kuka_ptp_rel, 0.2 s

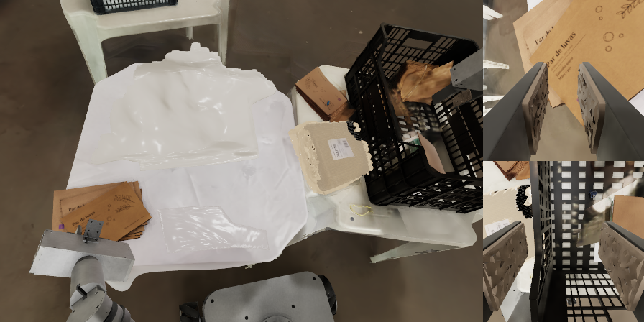R joints 43 36 -42 -97 121 59 57, 487 -379 307, 20 -5 -98, -22 -97 1, 50. L joints 104 69 -57 -130 14 83 -36, 341 501 83, 54 29 -79, -23 -85 -47, 20. Camera 176 295 725, 41 -24 -88, -19 -96 18

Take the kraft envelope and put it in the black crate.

R: GRIP(50.1)
L: PTP_REL {A1 8.78, A2 -4.94, A3 4.62, A4 0.37, A5 14.88, A6 -10.58, A7 -0.67}
L: GRIP(26.2)
